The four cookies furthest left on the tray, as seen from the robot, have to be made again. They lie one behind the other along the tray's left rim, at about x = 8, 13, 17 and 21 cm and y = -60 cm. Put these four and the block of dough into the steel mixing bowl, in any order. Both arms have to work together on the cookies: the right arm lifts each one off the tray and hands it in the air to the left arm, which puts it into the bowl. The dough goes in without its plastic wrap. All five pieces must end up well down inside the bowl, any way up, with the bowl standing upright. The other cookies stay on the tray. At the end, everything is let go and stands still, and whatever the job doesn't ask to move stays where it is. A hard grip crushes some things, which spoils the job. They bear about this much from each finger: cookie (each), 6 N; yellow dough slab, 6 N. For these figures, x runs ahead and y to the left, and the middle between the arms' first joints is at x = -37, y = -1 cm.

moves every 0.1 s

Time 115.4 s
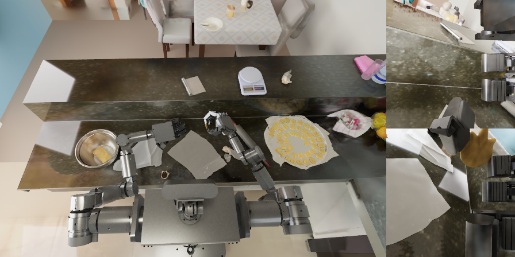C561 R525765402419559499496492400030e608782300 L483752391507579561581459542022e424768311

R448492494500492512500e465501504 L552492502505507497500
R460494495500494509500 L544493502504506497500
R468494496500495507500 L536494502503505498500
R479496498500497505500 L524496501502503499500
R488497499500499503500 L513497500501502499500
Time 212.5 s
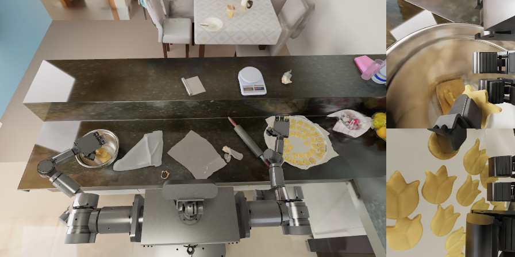C561 R651811426512596527431527433038e612779301 L359787377463592509536506593005e368774293

R503500507500507501500 L501514499499500500507
R502500506500506500500 L501515499499500500507e499503491
R502500506500505500500 L500515500500500500507e500503490
R502500505500505500500 L500514499500500500506
R501500504500504500500 L501514499500500499505
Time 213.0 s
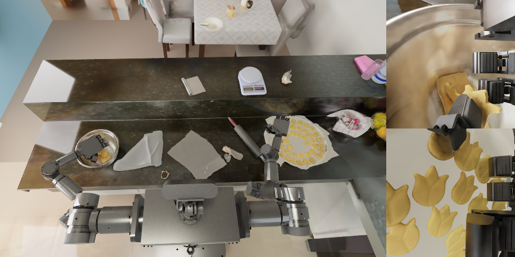C561 R653811429515596525424527441039e604777307 L359795377463592508536506593005e369776290

R500498501 L501515499500500499507
R499497499 L501515499500499500507
R499493498 L501512500500500500507
R499490497 L500510500499500500507
R499494498 L500505500499500500507
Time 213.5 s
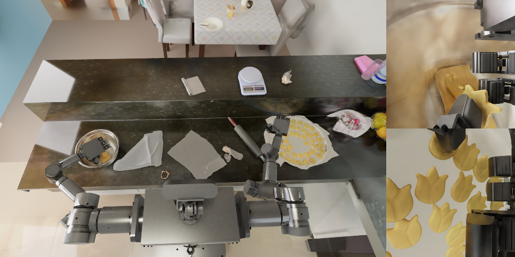C561 R652809428515596524423527442040e600776308 L359801377463593508535506593005e370777288

L500501500500500500505
hold
L500500500500500500506
L500500500500500500507
L500500500500500500507
R498498496497503501520 L500500500500500500524
R496496493493506501520 L500499500500500500523
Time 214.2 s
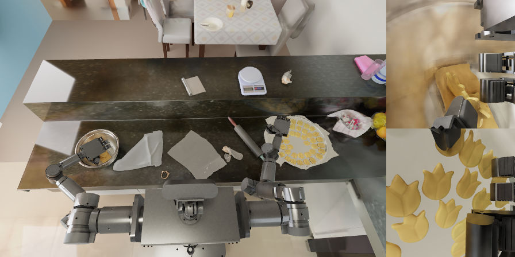C561 R653809425516597519421524443055e593773310 L360802377463593508536506593019e370777289

R491496491491508502508 L501491500500500500507
R489495490491509503500 L501483500
R489496490491510503500 L501477500
R489496490490510503500 L501473500
R489496491490509503500 L501472500
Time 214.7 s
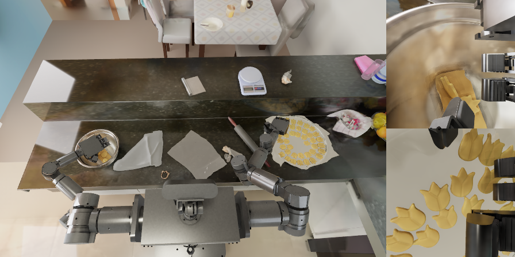C561 R648808419514599497412511455059e570751325 L360792376464593506535507593022e368775290

R490496491490509502500 L501472500
R491497490490510503500 L501473500
R491497490490510503500 L500473501
R491499490490510502500 L501472501
R492501490490510502500 L501472500
